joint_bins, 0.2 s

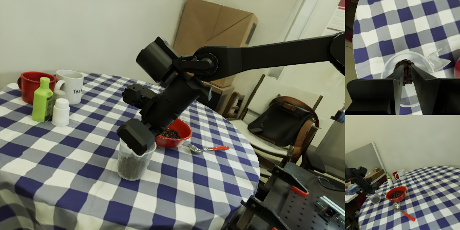R joints 8 139 113 -39 0 0, 560 80 78, 41 5 -91, 15 -99 1, 13. Camera 364 431 338, 32 -87 -38, -85 -44 29

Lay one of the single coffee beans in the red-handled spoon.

128 123 126 125 128 128 44
